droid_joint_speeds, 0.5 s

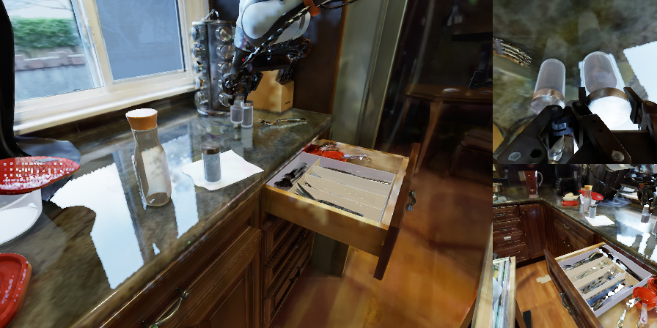R joints 8 31 -6 -83 -2 135 14, 794 38 112, 33 -5 -94, 17 99 1, 44. Camera 209 605 321, 61 -63 -47, -72 -69 0

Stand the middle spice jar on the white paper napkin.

[0.00, 0.01, 0.00, 0.01, 0.00, 0.00, 0.00, 0.97]
